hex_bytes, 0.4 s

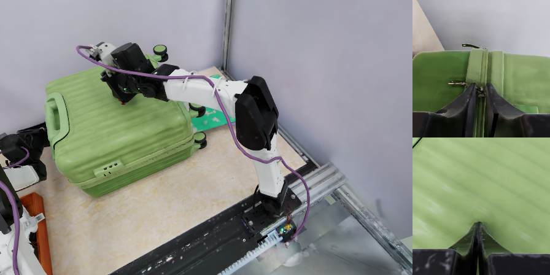R -290 483 537, -79 41 46, 50 -2 87, 0. L -572 631 546, -20 8 98, -3 -100 8, 12. Camera 753, 0 80 60, 100 0 0

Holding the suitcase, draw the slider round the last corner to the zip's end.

8008008007FE8187FEFFF82F8F089A7677C6831F37
